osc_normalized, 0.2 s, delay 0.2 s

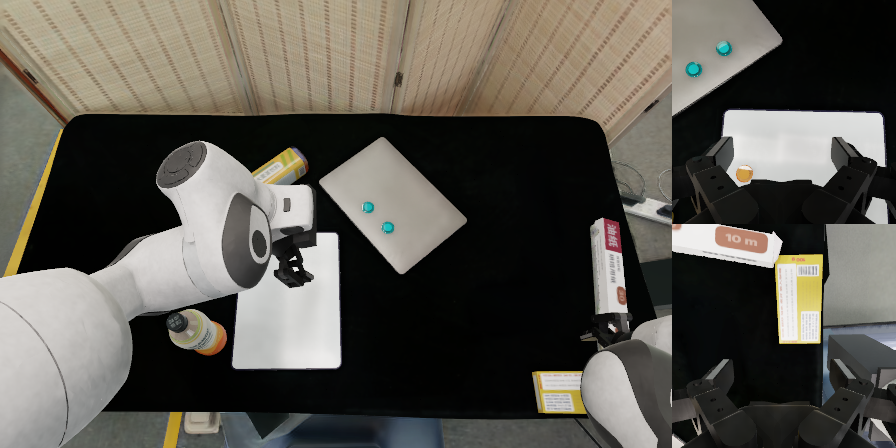R 250 -415 173, 0 0 -100, -100 0 0, 85. L 434 53 168, 2 -36 -93, -100 -7 0, 85. Camera 183 -19 852, 41 3 -91, 3 -100 -2

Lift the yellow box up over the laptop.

[0.000, -0.002, 0.000, 0.000, 0.000, 0.000, -1.00, 0.002, -0.003, 0.000, 0.000, 0.000, 0.000, -1.00]
